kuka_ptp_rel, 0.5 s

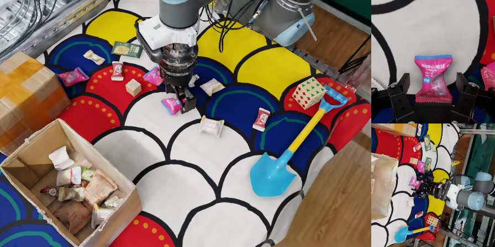R joints -11 -98 124 -115 -89 10, 402 35 23, 0 1 -100, -34 -94 -1, 74. Camera 784 327 744, -41 -28 -87, -62 79 4

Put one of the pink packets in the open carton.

PTP_REL {A1 -0.09, A2 -0.22, A3 -0.05, A4 0.17, A5 0.02, A6 -0.07}
GRIP(49.0)
